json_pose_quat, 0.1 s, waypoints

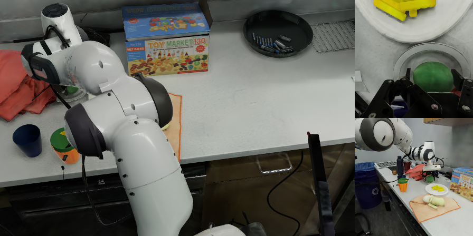R 795 103 22, 17 2 -99, -64 76 -9, 77. Camera -252 119 1015, 60 -23 -76, -35 -94 0
{"arm": {"position": [0.795, 0.103, 0.022], "rotation": [0.083, -0.345, 0.935, -0.018], "gripper": 0.077}}

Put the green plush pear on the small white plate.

{"arm": {"position": [0.785, 0.107, 0.052], "rotation": [0.083, -0.342, 0.936, -0.016]}}
